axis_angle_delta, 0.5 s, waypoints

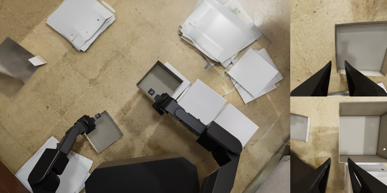R 497 -152 270, 23 20 -95, 64 -77 -1, 44. L 453 270 90, 18 -10 -98, -88 -46 -12, 35. Camera 386 -62 1416, 13 -2 -99, -14 -99 0

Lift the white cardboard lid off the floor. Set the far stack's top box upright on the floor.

right position: 1.8 1.5 -0.6; rotation: -0.36 -0.42 0.83 0.6; gripper: 4.4
left position: 0.0 0.0 0.0; gripper: 3.6
